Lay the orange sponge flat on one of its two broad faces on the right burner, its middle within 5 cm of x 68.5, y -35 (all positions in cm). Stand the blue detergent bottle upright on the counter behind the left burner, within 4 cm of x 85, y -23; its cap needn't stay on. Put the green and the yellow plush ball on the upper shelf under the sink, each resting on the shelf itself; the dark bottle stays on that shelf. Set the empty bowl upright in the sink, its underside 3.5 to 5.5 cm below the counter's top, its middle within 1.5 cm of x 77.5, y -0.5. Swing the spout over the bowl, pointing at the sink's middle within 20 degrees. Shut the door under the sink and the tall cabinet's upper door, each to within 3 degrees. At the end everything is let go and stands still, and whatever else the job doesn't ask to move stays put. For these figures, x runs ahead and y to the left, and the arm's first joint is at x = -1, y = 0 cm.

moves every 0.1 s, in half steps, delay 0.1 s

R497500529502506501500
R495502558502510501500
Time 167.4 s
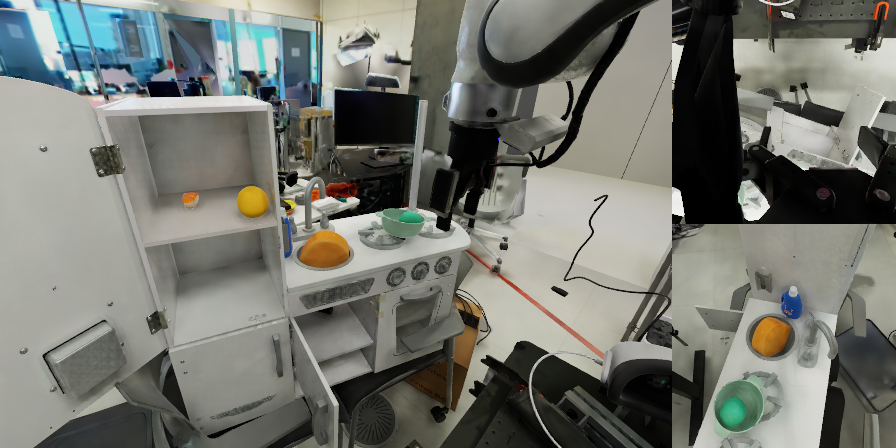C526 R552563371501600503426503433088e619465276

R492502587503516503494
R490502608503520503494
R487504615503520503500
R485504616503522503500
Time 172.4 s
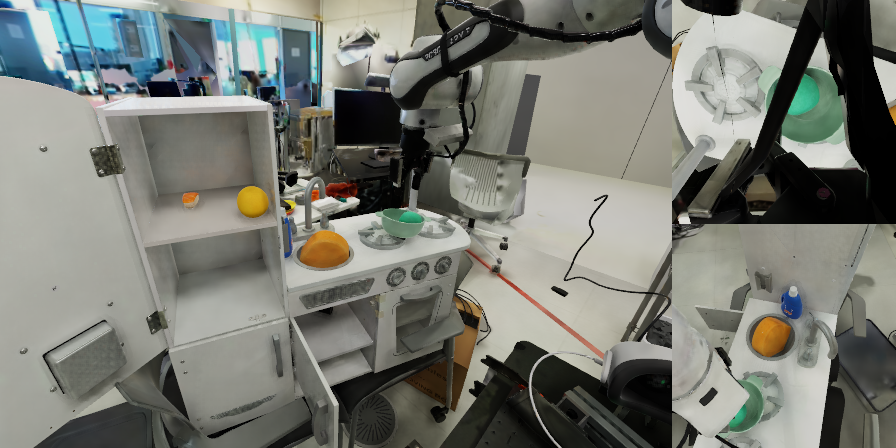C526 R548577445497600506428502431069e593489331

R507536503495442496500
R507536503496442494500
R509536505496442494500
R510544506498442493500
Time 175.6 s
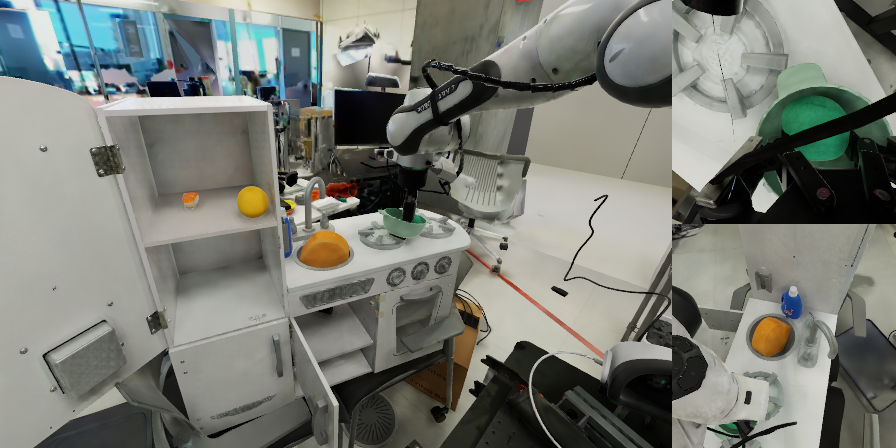C526 R550600446500600500475500403053e593498340

R500498496
hold
hold
hold
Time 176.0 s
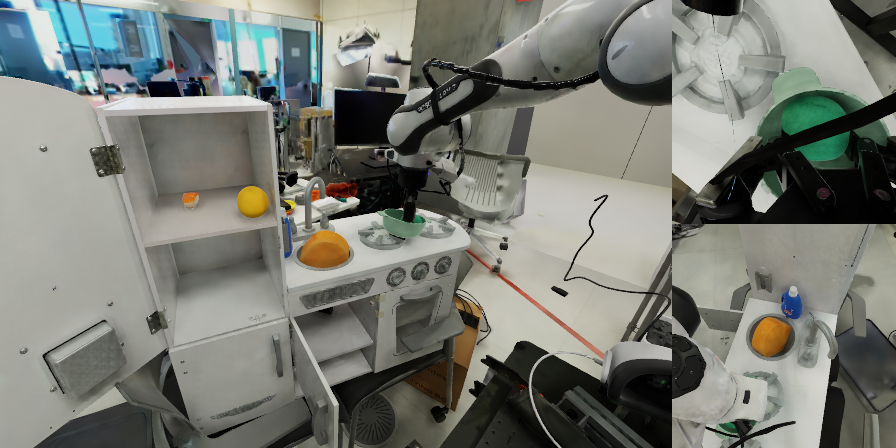C526 R550600446500600500475500403053e593498339

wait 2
R499466502
R499436502
R495398492504508501490
R493372480506516502490
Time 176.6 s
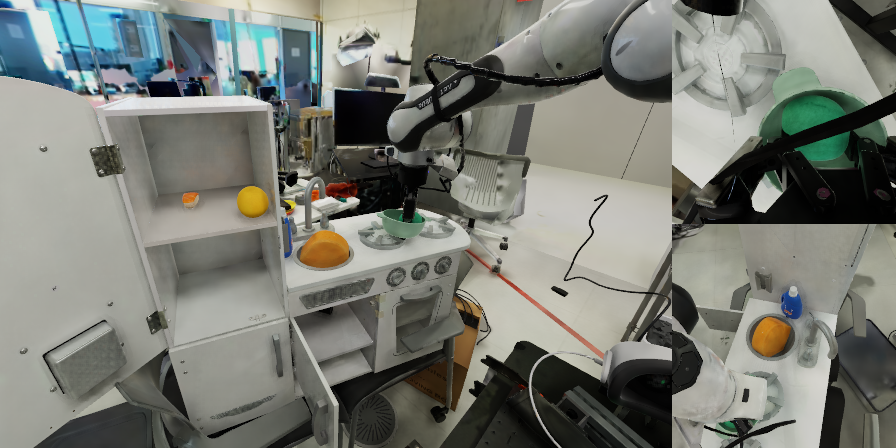C526 R550597446499600501475501403053e593496338

R487392463511530504490
R481424443516542504490
R478462429519548505490
R479486427523552507490
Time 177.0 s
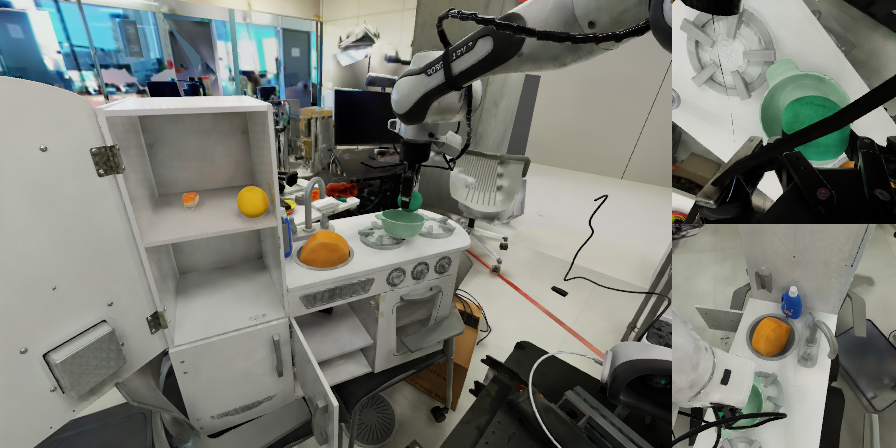C526 R546581442496600509460507409053e595487329

R483496427526552506490
R489494429526554506490
R489490429527554508490
R488486431527554508490
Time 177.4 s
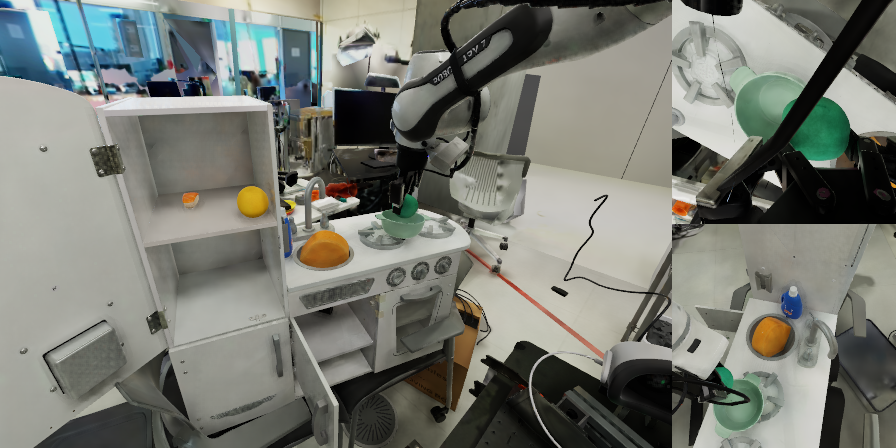C526 R541582432497598522438516423053e595479318

R488486433529554509490
R487486435528554511490
R484490438530552512490
R481492439530552512490
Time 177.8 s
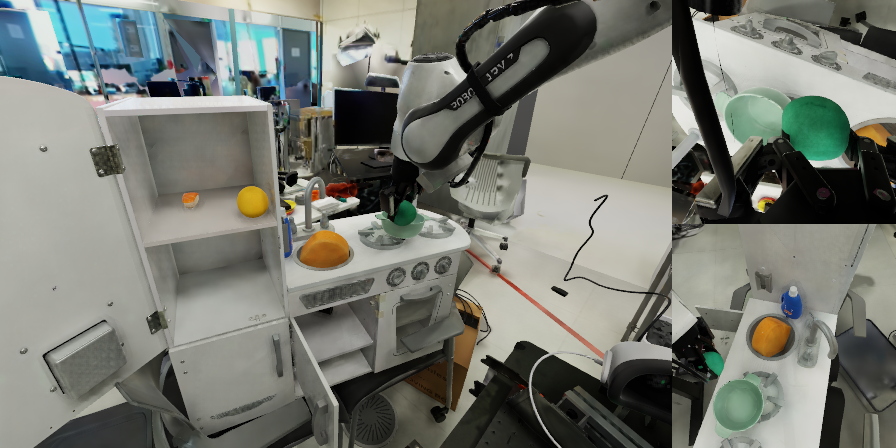C526 R538581423501594534422522441053e596474309

R479500438532550512490
R476504439534548513490
R474518440538544513490
R473528442542542512490
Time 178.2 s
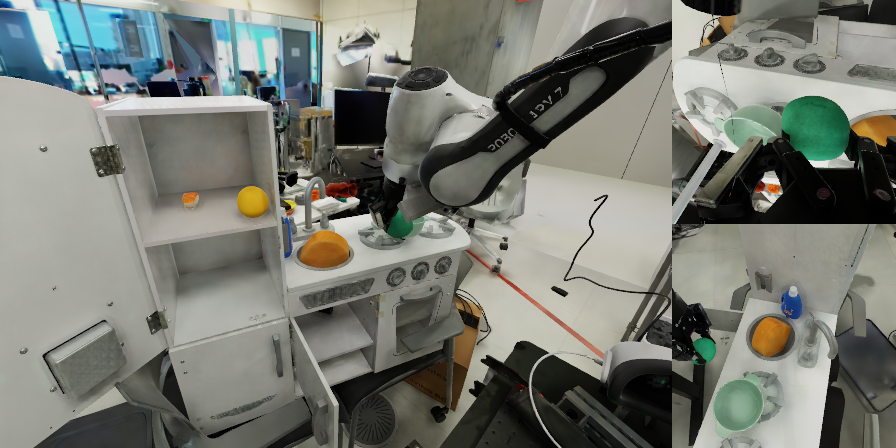C526 R534584411507586550409526467053e596471302

R480520464532530510490
R480532475531522508490
R482540485535516505490
R483552489538512502490
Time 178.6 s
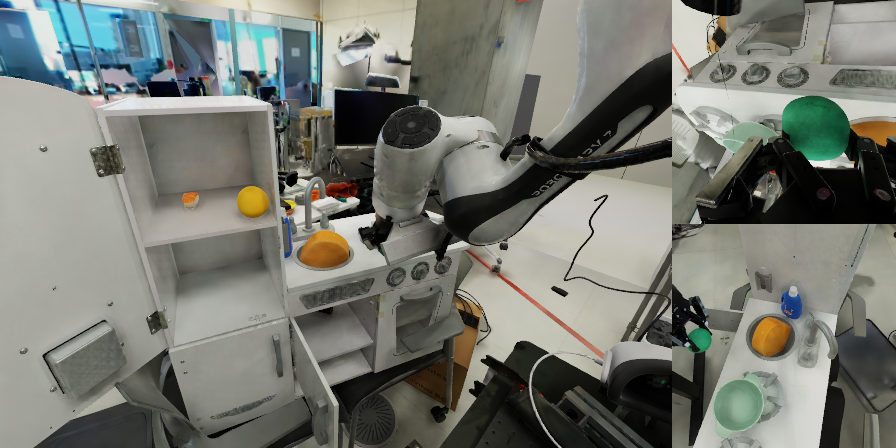C526 R530591402508578562405526480053e593472300

R477566493537506499490
R468572500535500499490
R463574507535494499490
R469554518530496499490
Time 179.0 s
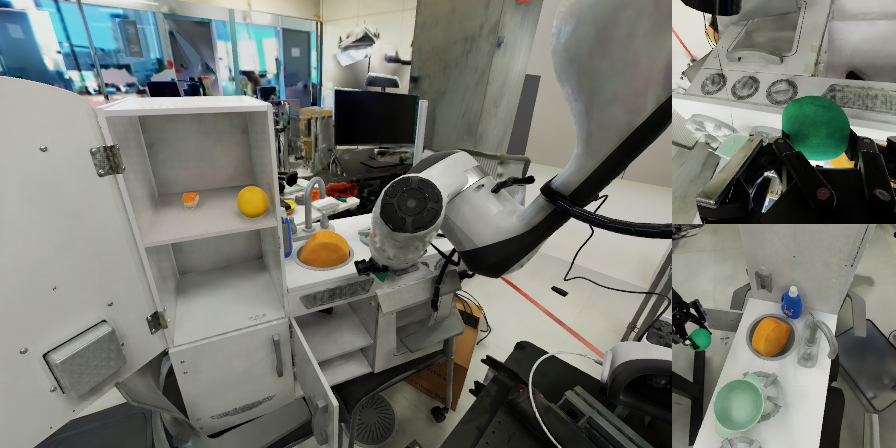C526 R527603395507569572406528482053e586474301

R463554522529490498490
R456554526527484498490
R446560528529478498490
R449546532523484501490
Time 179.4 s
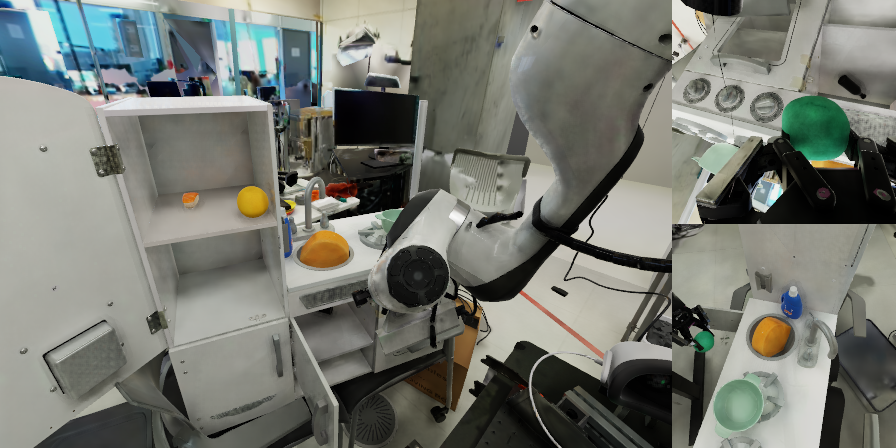C526 R525614392501562578408532476053e577479303

R442554533522478500490
R435558535520472499490
R432558536520470499490
R430568537519468501490
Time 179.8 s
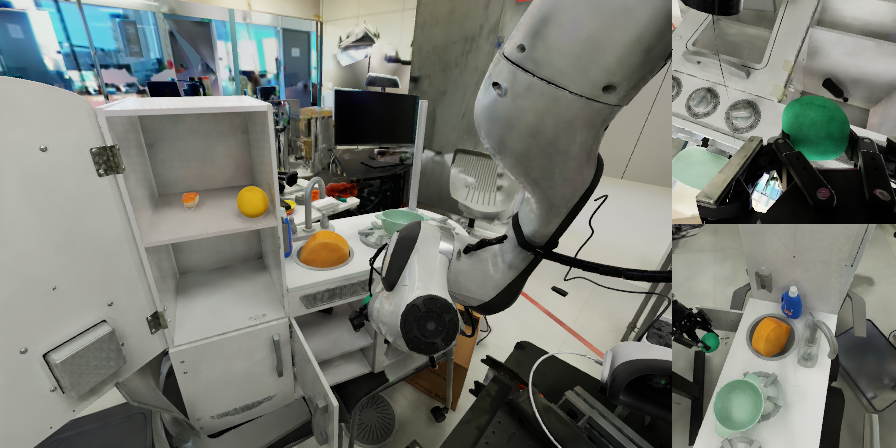C526 R521624391491559581413534466053e570485305

R426574536519464501490
R428570536516466502490
R425572544516470504490
R421574553515472506490
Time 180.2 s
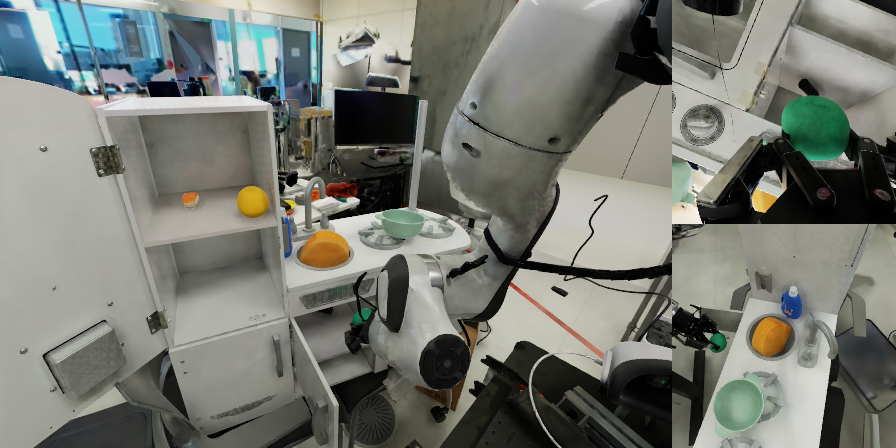C526 R514635390477555580421537452053e563493309

R418576560515472506490
R430562559512480507490e472580560
R429560567512486509490e480584567
R427556577512490513490
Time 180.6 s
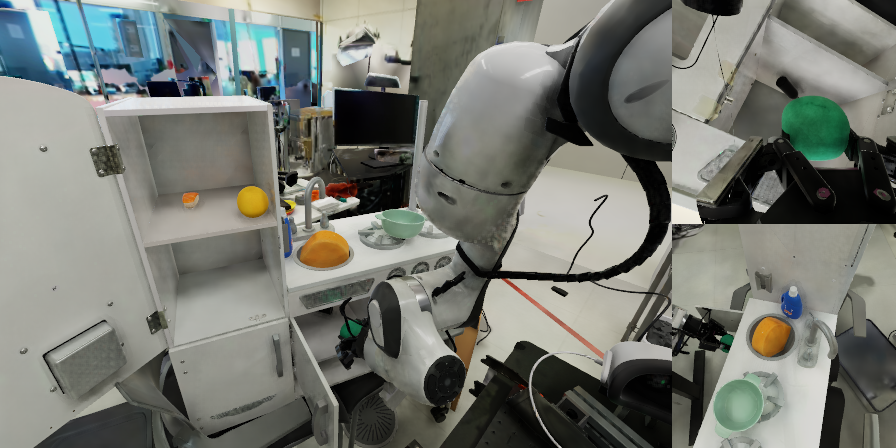C526 R508643393468553579426539444053e558502313

R421556587512492513490
R431548578512494513490
R429548584511498515490e492592559
R427548588511502517490e495598562
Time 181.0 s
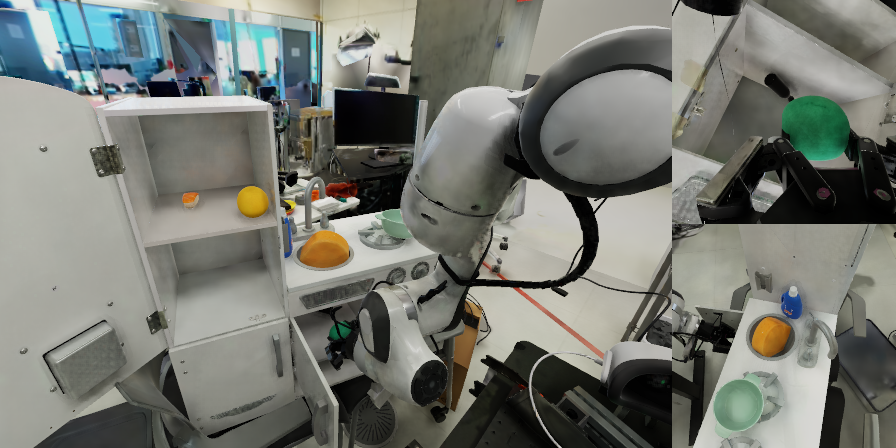C526 R501650399463549579427537442053e556511320

R423550599512504520490
R437542591511504515490
R438546594511504515490
R437546589509504514490
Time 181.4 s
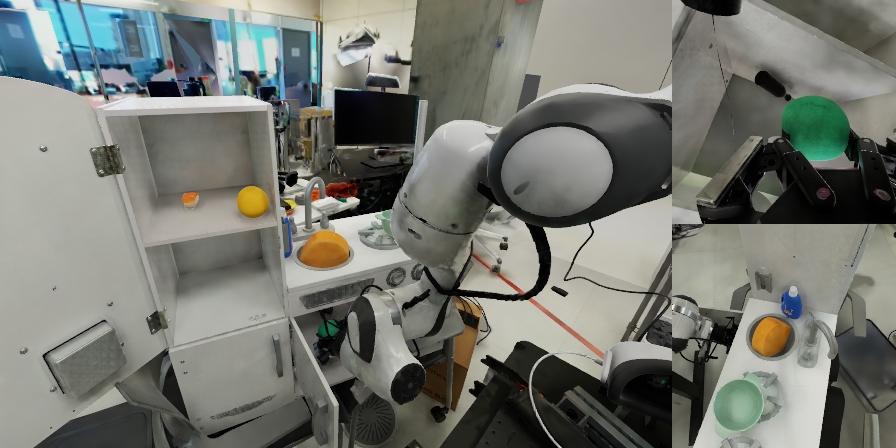C526 R493657409461545580424533444053e556522327

R438544587509504514490e505610543
R442544583509504514490e508606540
R457534567509502510490
R467534562509502505490
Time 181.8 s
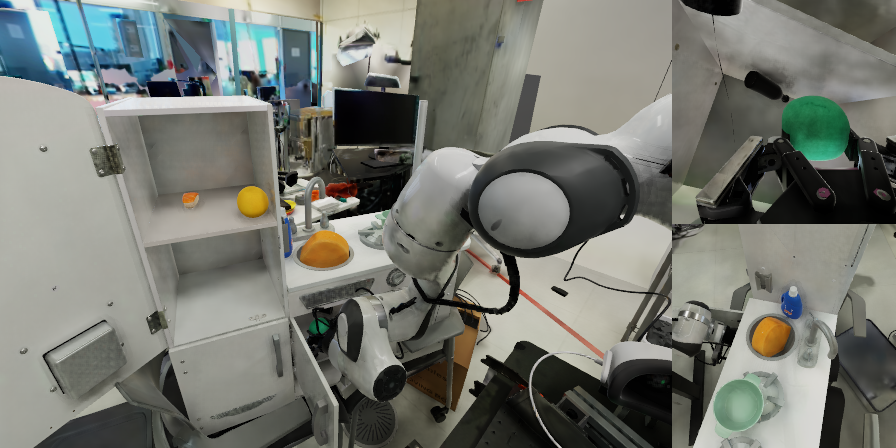C526 R487662416460541582421529446053e556531331

R472530556507500503490
R473528552507500503490
R476526546506500502490
R479526543
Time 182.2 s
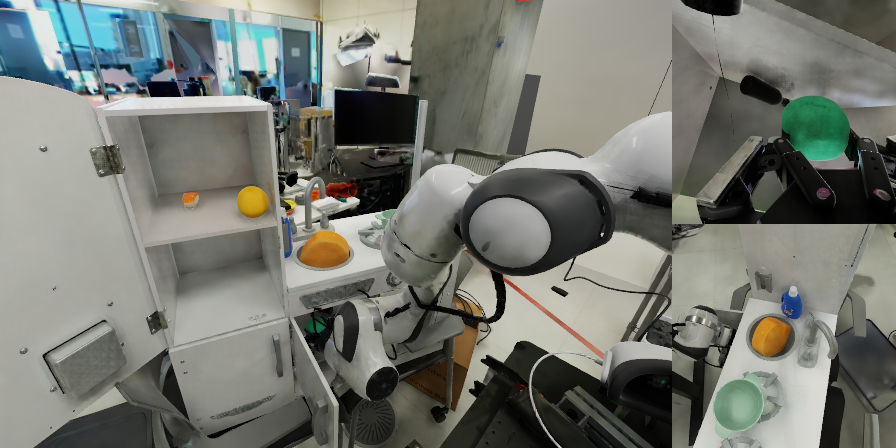C526 R485665420460539583420528447053e556538333

R480524541
R482522540
R482522540
R484520537
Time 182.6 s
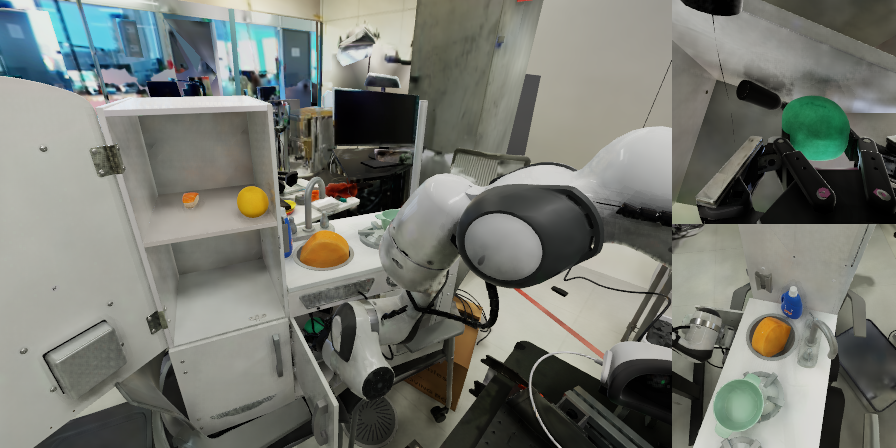C526 R484667422459539583420528447053e557541334

R486516531
R487512527
R489508523504498500515
R489506523504498500515
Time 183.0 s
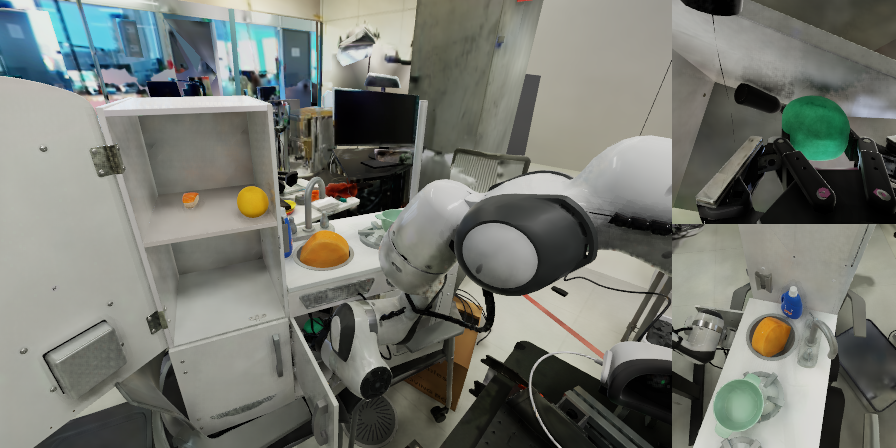C526 R483668424459539583420528447053e557544334

R491506524504500500515
R491504522504500500510
R491500518
R491498512
